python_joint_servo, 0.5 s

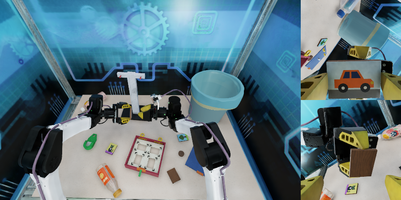R joints 18 125 80 40 -68 27, 450 5 202, 7 100 -2, 85 -7 -53, 73. L joints -10 114 75 8 59 -98, 459 75 181, 29 -92 -28, 60 -6 80, 61. Camera -42 -63 807, 69 3 -72, 2 -100 -1
right.servo_j([0.310, 2.188, 1.399, 0.701, -1.186, 0.471])
right.gripper.move(0.073)
left.servo_j([-0.173, 1.988, 1.313, 0.148, 1.025, -1.703])
left.gripper.move(0.061)

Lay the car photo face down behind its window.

right.servo_j([0.310, 2.187, 1.402, 0.683, -1.184, 0.466])
right.gripper.move(0.074)
left.servo_j([-0.174, 1.982, 1.280, 0.339, 1.120, -1.783])
left.gripper.move(0.020)
